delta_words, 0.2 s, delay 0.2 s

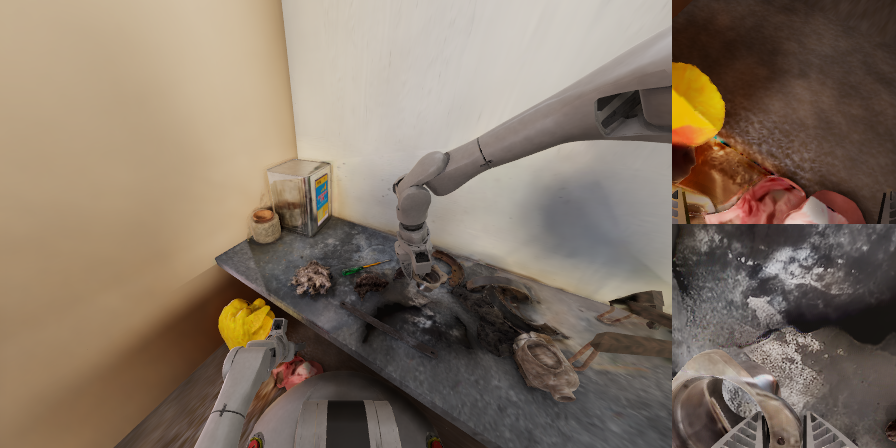R 269 499 453, 28 95 13, -96 28 7, 23. L -192 842 392, 2 87 50, 100 -2 -1, 119. Base. Camera 604, 0 54 84, 100 0 0

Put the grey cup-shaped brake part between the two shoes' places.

R left 1 down 3 away 2 tipaway 0 close 23 L tipaway 0 B500500500
